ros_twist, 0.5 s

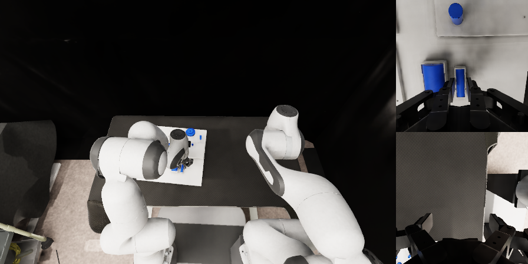R 320 -251 308, -3 1 -100, -100 1 3, 85. L 419 131 41, 0 0 -100, -10 -99 0, 20. Camera -154 41 1202, 57 0 -82, 0 -100 0

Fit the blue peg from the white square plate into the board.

right_twist: {linear: {x: 0.000, y: 0.000, z: 0.000}, angular: {x: 0.00, y: 0.00, z: 0.00}}
right_gripper: {position: 0.085}
left_twist: {linear: {x: 0.020, y: -0.002, z: 0.056}, angular: {x: 0.00, y: 0.00, z: 0.00}}
left_gripper: {position: 0.020}
